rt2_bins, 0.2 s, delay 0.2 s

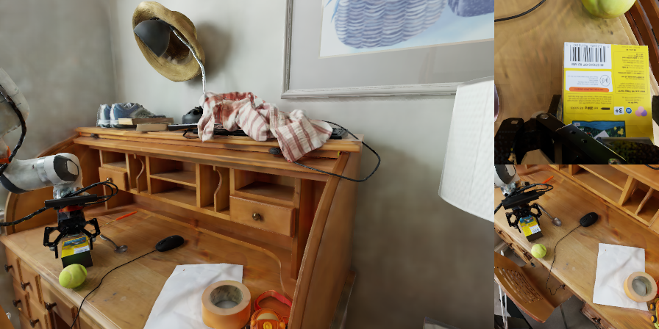R 458 217 31, -16 -48 -86, -96 27 3, 89. Camera 246 -671 478, 77 61 -20, 63 -78 0

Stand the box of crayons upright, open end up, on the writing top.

0 128 129 129 128 128 128 153
